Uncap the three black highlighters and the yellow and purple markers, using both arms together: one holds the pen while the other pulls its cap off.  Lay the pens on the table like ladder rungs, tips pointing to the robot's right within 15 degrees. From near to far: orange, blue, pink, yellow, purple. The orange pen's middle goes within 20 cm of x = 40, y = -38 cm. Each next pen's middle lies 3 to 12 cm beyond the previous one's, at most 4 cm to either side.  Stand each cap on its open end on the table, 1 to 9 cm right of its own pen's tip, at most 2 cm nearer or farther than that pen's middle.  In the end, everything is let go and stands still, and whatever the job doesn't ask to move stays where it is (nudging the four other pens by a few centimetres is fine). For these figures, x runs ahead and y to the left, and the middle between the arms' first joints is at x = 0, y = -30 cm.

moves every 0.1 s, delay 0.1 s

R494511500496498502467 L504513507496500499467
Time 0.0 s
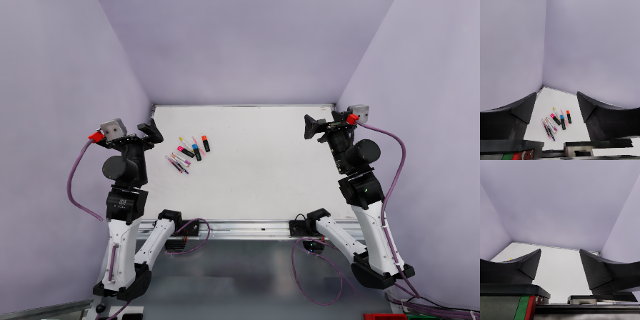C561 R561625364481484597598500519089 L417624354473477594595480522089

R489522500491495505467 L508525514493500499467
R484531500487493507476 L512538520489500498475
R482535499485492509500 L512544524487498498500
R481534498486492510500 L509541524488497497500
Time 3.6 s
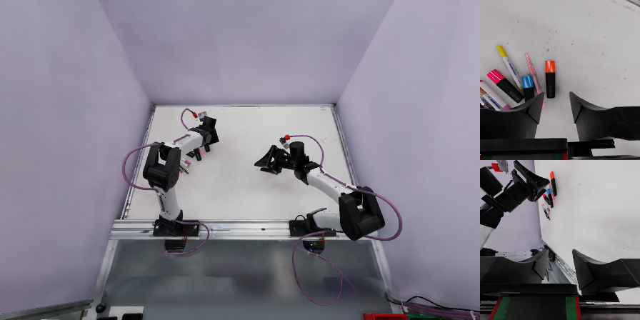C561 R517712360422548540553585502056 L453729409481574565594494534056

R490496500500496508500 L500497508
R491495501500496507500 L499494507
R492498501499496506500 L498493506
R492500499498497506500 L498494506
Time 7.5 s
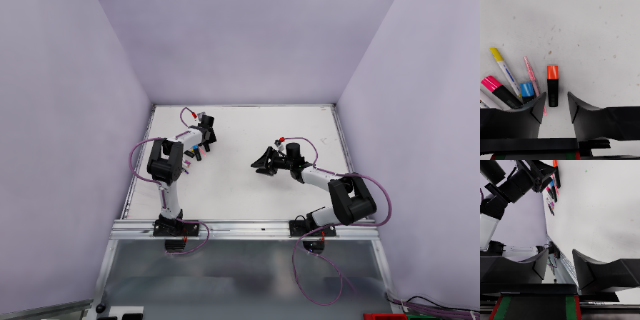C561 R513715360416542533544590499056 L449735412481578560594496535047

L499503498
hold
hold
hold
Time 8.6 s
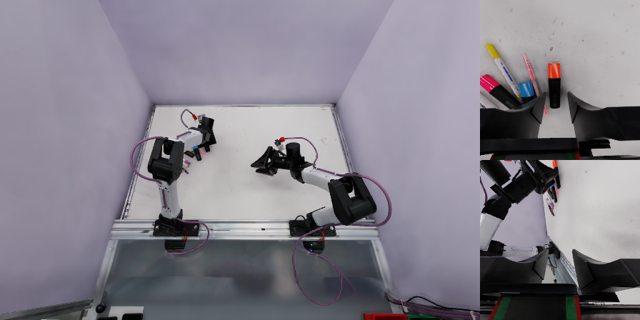C561 R513715360416542533545590499056 L449739411481579558594498535047

L499508498
L499509498498499501500
L499507498498499501500
L499505499
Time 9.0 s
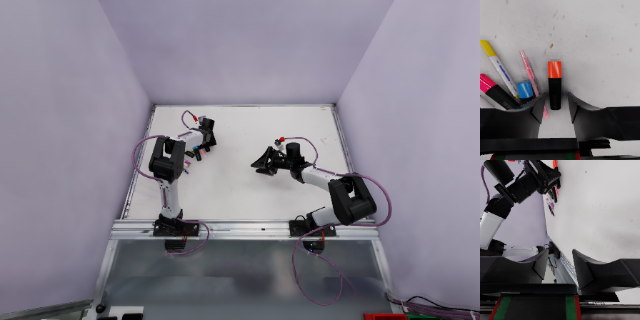C561 R513715360416542533545590499056 L448741410480580556594499535047

L499506499498499501500
L499508498
L499509498
L500500500500500500500
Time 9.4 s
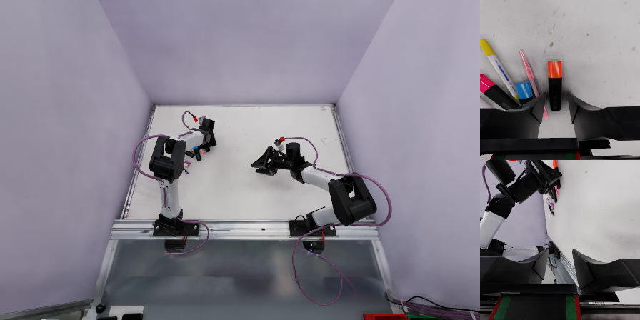C561 R513715360416542533544590499056 L449742410480580556594499535047

L500500500
hold
hold
L499502498499500500468
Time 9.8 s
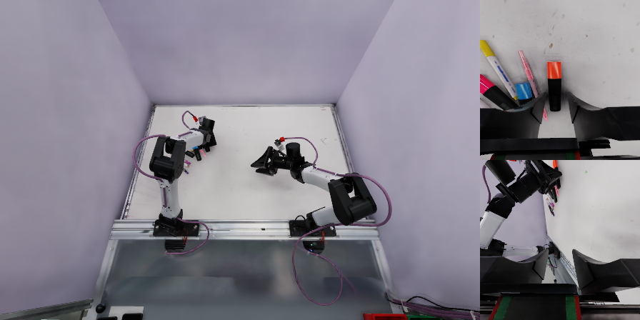C561 R513715360416542533544590499056 L449742410480580557594499535047

L499503497498499501468
L499504497498499501476
L499505496497499501490
L499492497497499501490
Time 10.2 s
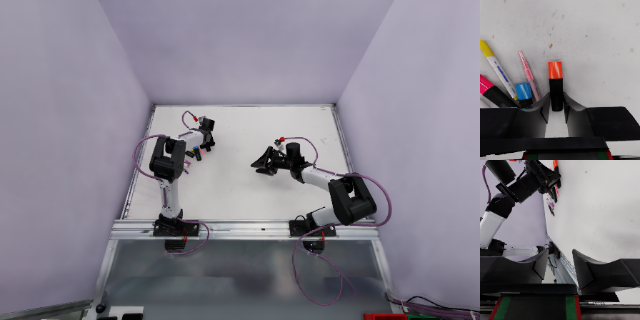C561 R513715360416542533544590499056 L449742411480580557594499534026

L499480497497499501490
L502466493495504499490
L506453492493508496490
L508450494495510494490
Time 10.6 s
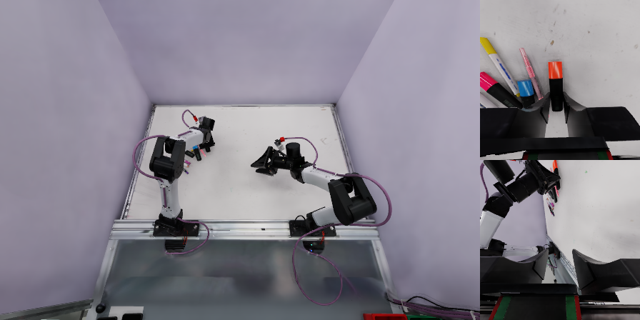C561 R513715360416542533544590499056 L449741409480583553594501533026

L512446490495514491490
L515448484494518489490
L520457477492522488490
L525463473492525486490
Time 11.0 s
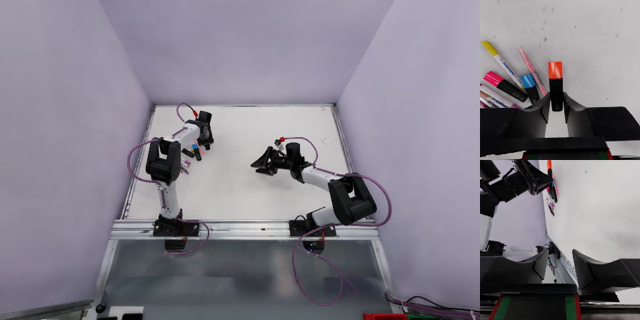C561 R513715360416542533544590499056 L451732406493587548597496522026

L529471469493526485490
L531475466494526484490
L532479464495526482490
L533484460496527482490
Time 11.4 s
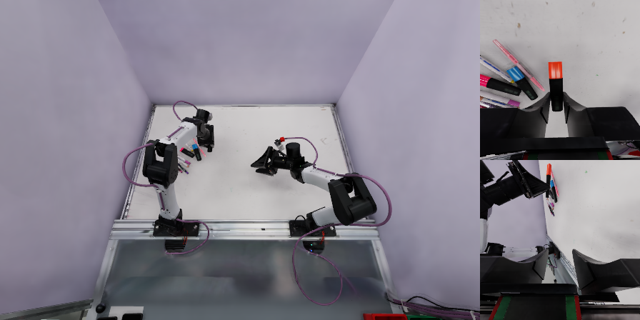C561 R513715360416542533544590499056 L458728400513591540599485501026

L534487459497527481490
L536487460498527480490
L537485463501527479490
L539483466503526477490
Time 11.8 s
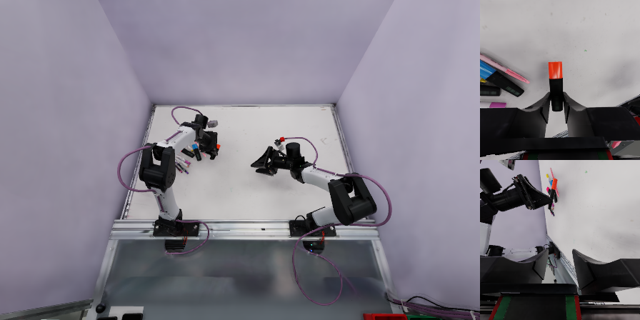C561 R513715360416542533544590499056 L464729388534590528594470482026

L541482466505526476490
L542482466507526475490
L542481466508526474490
L542481466509525473490
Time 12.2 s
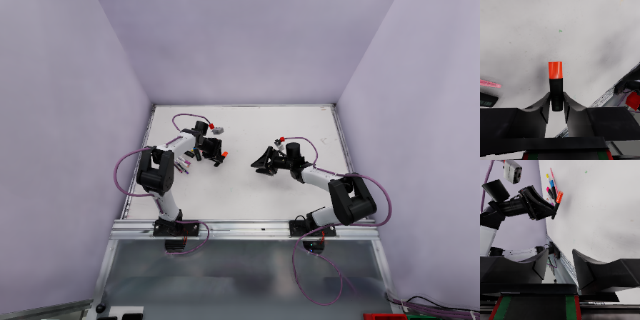C561 R513715360416542533544590499056 L472730378554582518581454465026

L542480467510524472490
L542479467511523472490
L541478468513522471490
L541477469514521470490
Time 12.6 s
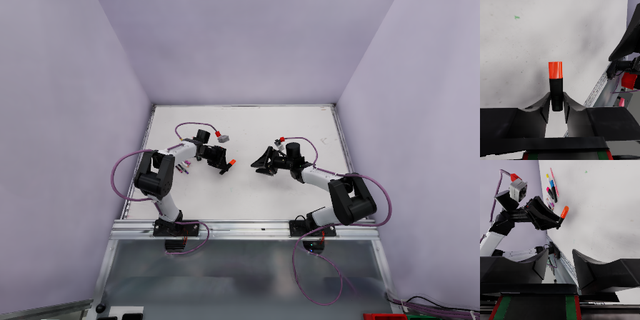C561 R513715360416542533544590499056 L481731367572569509563441449026

L532477480530530477490
L524476490547538483490
L517475499563544488490
L512477500571546491490
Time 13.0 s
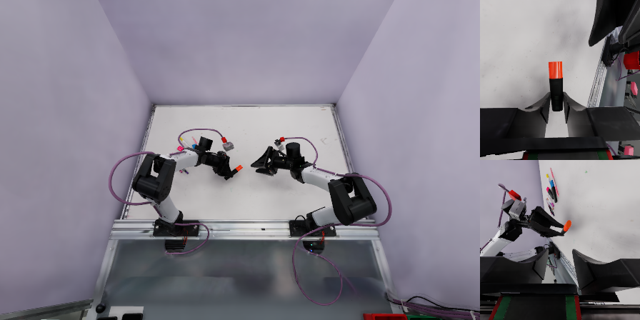C561 R513715360416542533544590499056 L487730361583555504538448423026

R492505500 L510482499554536493490
R483510500 L509485499535524495490
R476513500 L508487500518514495490
R475516502 L508488497509509496490
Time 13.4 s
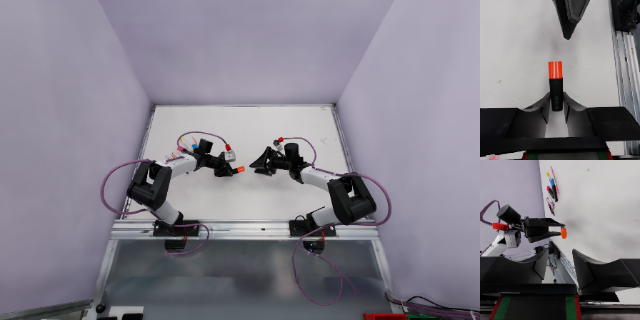C561 R510716359415542532545589500056 L489727361586551503510490401026

R480514505 L508488495505507496490
R484510507501503501500 L507488494503505496490
R488506508502503501500 L507488494502504496490
R489504507502502501500 L505490495501503496490
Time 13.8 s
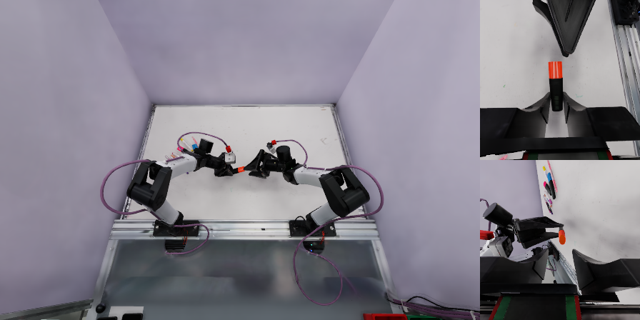C561 R504720359415544531545589499056 L489726361587550502505496400026

R490504506502502501500 L503494497
R489505506 L501498498
R489506505
R490506505
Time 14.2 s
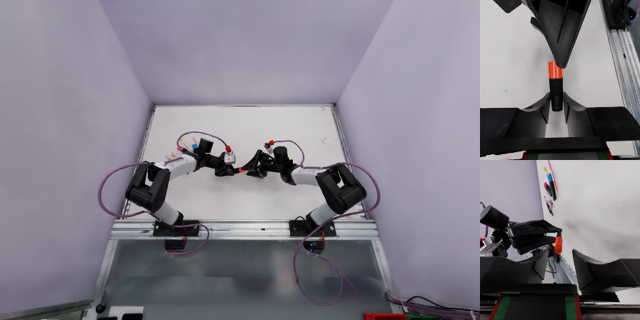C561 R501721359416543532545589499056 L491724360588547500502497400026

R492504505
R494503504
R496503504
R497503504
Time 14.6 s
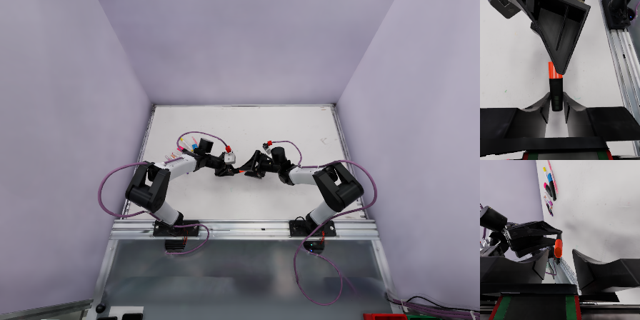C561 R500722359416543532545589499056 L491724360589547500502497400026

R498503503
R498503503
R498503503
R498503502
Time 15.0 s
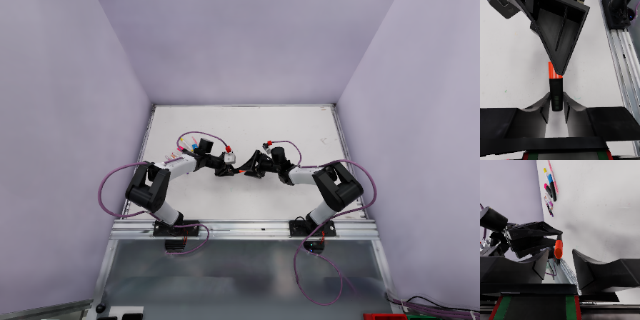C561 R499722360416543533545589499056 L491724360589547500502497400026

R499502502
hold
hold
hold
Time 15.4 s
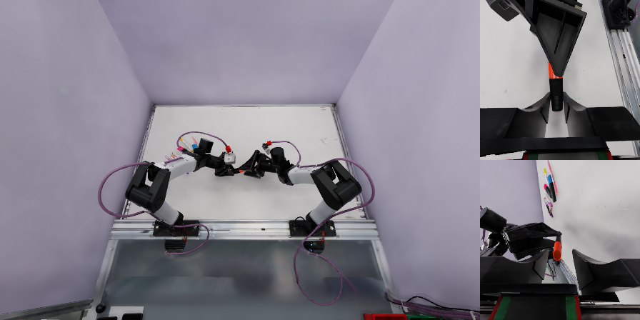C561 R499722360416542533545589499056 L491724360589547500502497400026

hold
hold
R501497502499500500480
R502494504499500500480
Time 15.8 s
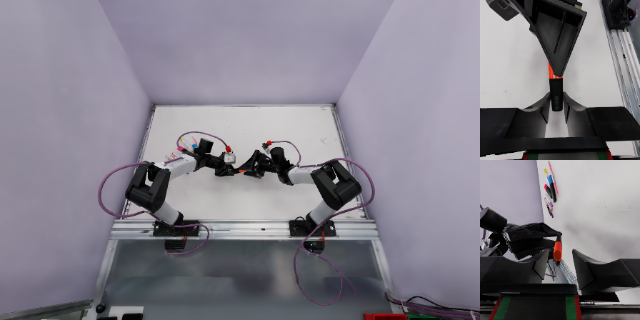C561 R499722360416542533544590500054 L491724360589547500502497400026

R502495503499500500485
R503498500
R504502497
R504502497
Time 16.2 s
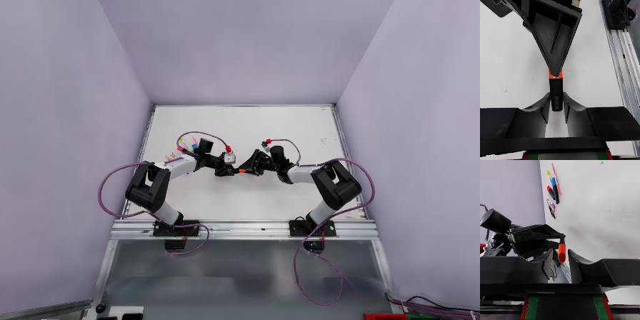C561 R498720362415541534544590501036 L491724360589547500502497400026

R504501497
R504501497
R504501498
R503499498
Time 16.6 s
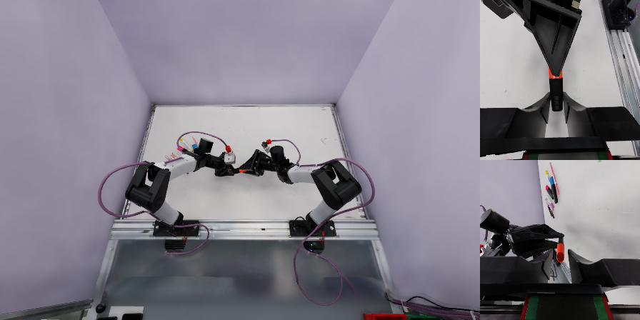C561 R498721361416542533544590499036 L491724360589547500502497400026

R501498498
R500497498
R500497499
hold
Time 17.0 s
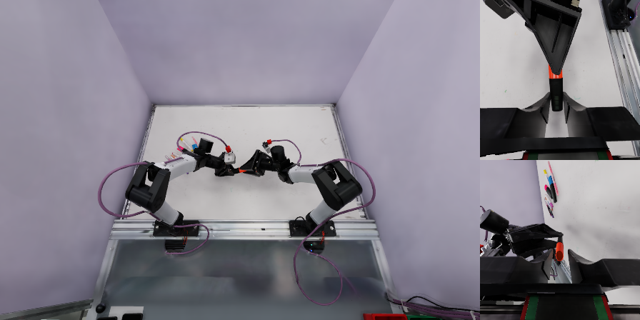C561 R499721361416543533545590498036 L491724360589547500502497400026

hold
hold
hold
R500501500500500500464
R500501500500500500464
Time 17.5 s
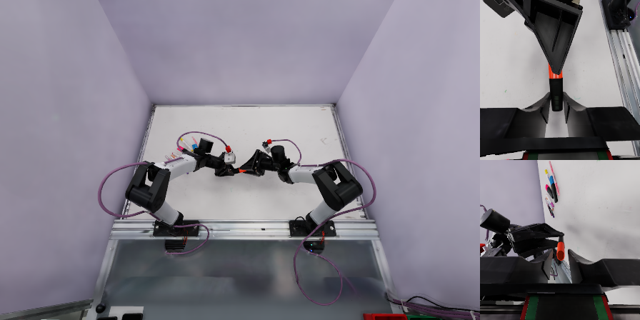C561 R499721361415542533544590499030 L491724360589547500502497400026

R500501500500500500476
R500500500500500500486
R500500500500500500486
R500500500500500500486
R508491502503503499490
R516483505506505497490
R526472507509508495490
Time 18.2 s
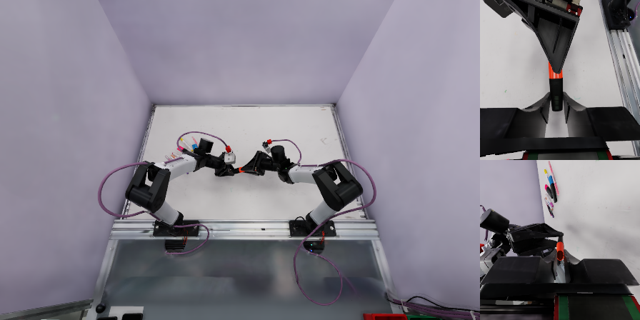C561 R500721361416543533545589499015 L491724360589546500502497400026

R533464511513510494490 L498503500
R532466513513511495490 L494507500498498504490
R535464516514512495490 L487515499495495507490
R538463520514513495490 L480524498492492511490
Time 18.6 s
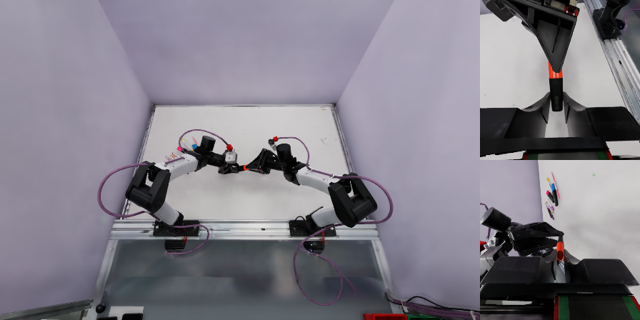C561 R506713360420545540550586503015 L497717360593536496494504400026

R539463522515514495490 L475530497491491513490
R539458523516513495490 L477529495490492512490
R532466515511509493490 L490513496496497506490
R522484509504506492490 L497502500
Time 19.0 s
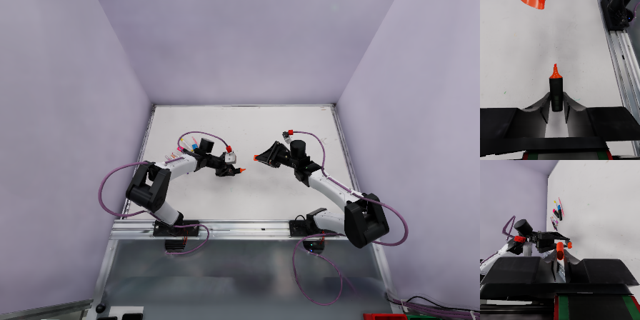C561 R517699366426538556552585510015 L491724360588547500502495400026

R521490508501504493490 L500498502
R518493506499502495490 L502496502502501498490
R514496504498501496490 L503495502502501497490
R508496502499500497490 L503495502502501497490
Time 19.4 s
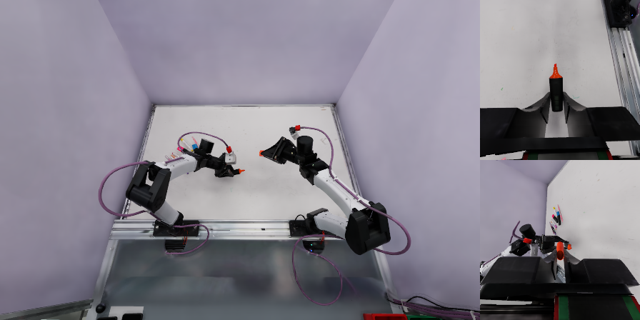C561 R523695369431539561555583510015 L490725359587549500503494400026

R502498499 L506502502502501504490
L509509501502501512490
L512516501502501518490
R500498501 L513519503501501523490
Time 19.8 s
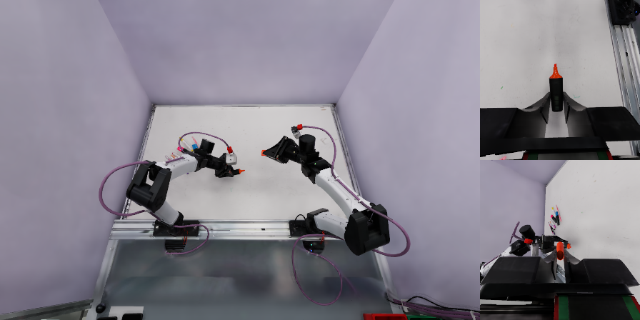C561 R524695368431541560556582509015 L491727359585553500504495400026

R500498502 L511519505502500525490
L508520506502499526490
L506523504502499526490
L505526503501498526490
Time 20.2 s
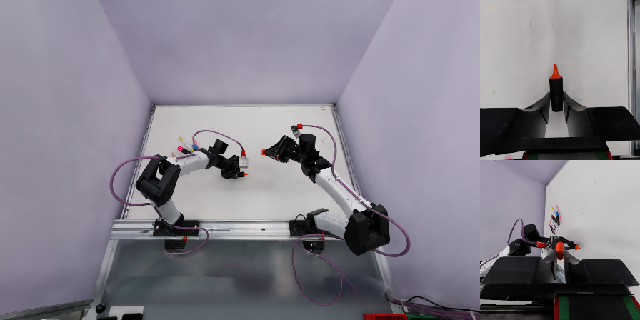C561 R524694369431541560557582510015 L496733359572570499502496400026

L502524503501498519490
L500520504501497513490
L498510504501497507490
L501502505501497504490
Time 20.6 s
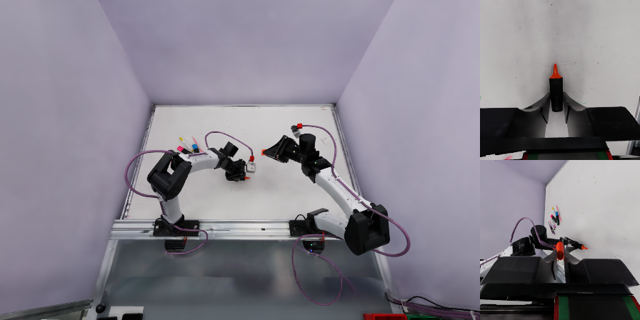C561 R524694369431541560557581510015 L497741359559581498501496400026

L501500505501498503517
L501500505501498503517
L502500504501498503515
L503499504
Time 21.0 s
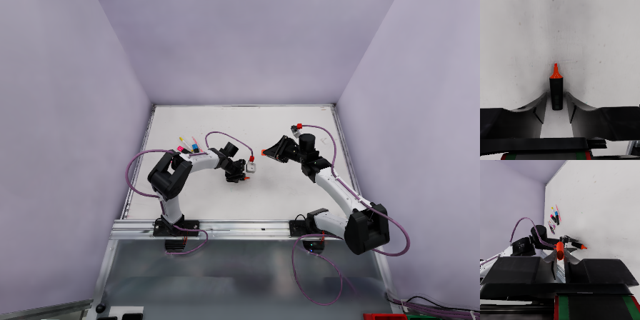C561 R524694369431541560557581510015 L496742359557582499502497400041

L502488503500497502500
L501476502500496502500
L496467503498490504513
L492461505497484506513
